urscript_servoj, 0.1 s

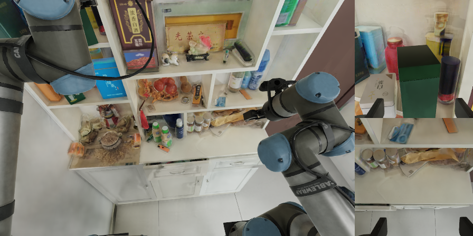R joints -73 -55 -111 -79 83 14, 374 -364 426, 46 0 -89, 1 -100 1, 88. L joints -94 -80 -68 -54 113 -8, 520 240 812, 89 32 -31, 34 -94 0, 88. Camera -44 -18 972, 64 -4 -77, -8 -100 -2
servoj([-1.2699, -0.9582, -1.9337, -1.3824, 1.4557, 0.2502]) # right
rq_move(0) # right
servoj([-1.6386, -1.3970, -1.1786, -0.9400, 1.9745, -0.1463]) # left
rq_move(0) # left

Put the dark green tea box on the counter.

servoj([-1.6381, -1.3974, -1.1791, -0.9383, 1.9727, -0.1447]) # left
